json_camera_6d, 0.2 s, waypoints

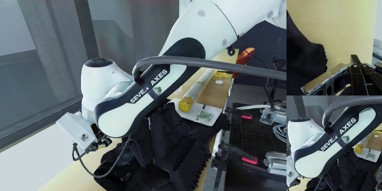R -178 197 531, -20 82 54, -81 -45 38, 0. Camera 444, -9 -91 -41
{"arm": {"position": [-0.178, 0.197, 0.531], "rotation": [-0.557, 0.357, -0.750, -0.806, -0.450, 0.384], "gripper": 0.000}}

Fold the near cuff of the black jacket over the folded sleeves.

{"arm": {"position": [-0.175, 0.203, 0.532], "rotation": [-0.550, 0.364, -0.752, -0.813, -0.441, 0.381], "gripper": 0.000}}
